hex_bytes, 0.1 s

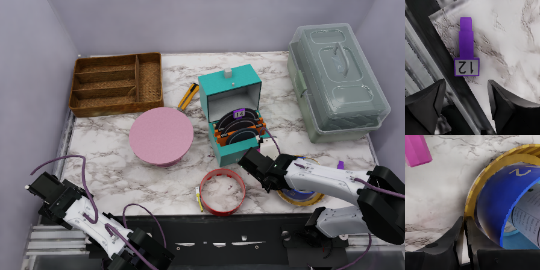R 228 923 339, 22 83 50, 96 -29 5, 3. L -409 908 234, -46 86 23, 44 0 90, 55. Camera 956, -1 88 48, 100 1 0

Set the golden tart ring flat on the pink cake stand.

83282D78C800800800FFF800800800800800800503
